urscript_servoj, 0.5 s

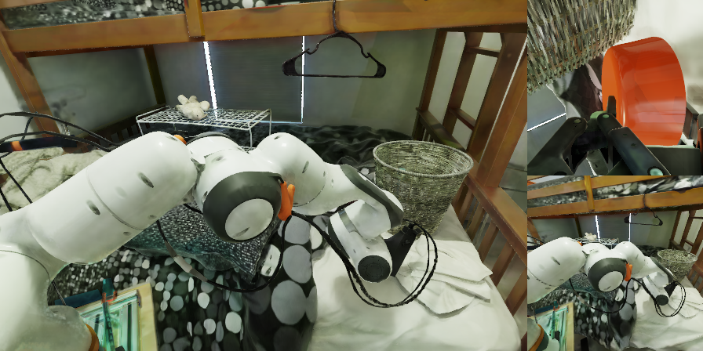R joints -2 63 7 -76 106 140 147, 817 152 52, 62 67 -41, -49 -8 -87, 57. Camera 241 -357 669, 33 81 -48, 91 -41 -6
servoj([-0.0333, 1.0964, 0.1173, -1.3294, 1.8528, 2.4415, 2.5624])
rq_move(91)

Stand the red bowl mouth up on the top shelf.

servoj([-0.0581, 1.0030, 0.1240, -1.4353, 1.8512, 2.4297, 2.5464])
rq_move(206)
